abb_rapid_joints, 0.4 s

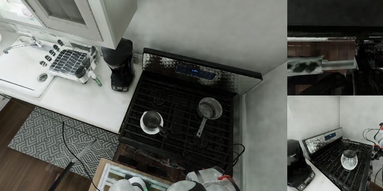R joints -45 16 -11 -154 96 159 31, 196 -308 -46, 35 0 -94, 0 -100 0, 2. Camera 248 16 902, 38 12 -92, 29 -96 -1
MoveAbsJ [-44.9,16.3,-11.4,-153.5,95.9,159.4,30.9], vmax, fine, tool0;
g_MoveTo 1.5;

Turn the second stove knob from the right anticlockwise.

MoveAbsJ [-44.9,19.4,-11.3,-151.8,99.2,158.8,27.8], vmax, fine, tool0;
g_MoveTo 1.2;
